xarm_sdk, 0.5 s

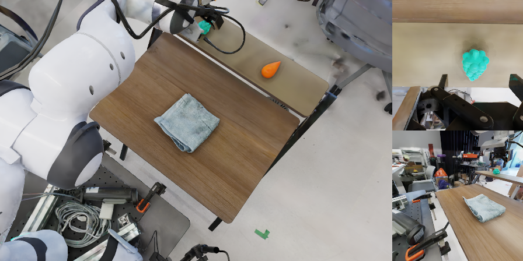R 857 102 184, 33 3 -94, -7 100 0, 89. Camera 381 -259 948, 22 18 -96, 64 -77 0
arm.set_servo_cartesian([857.3, 101.6, 183.6, 179.9, 19.6, -175.9])
arm.set_gripper_position(846)

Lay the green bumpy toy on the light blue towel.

arm.set_servo_cartesian([854.0, 100.2, 163.7, 180.0, 19.4, -175.1])
arm.set_gripper_position(850)
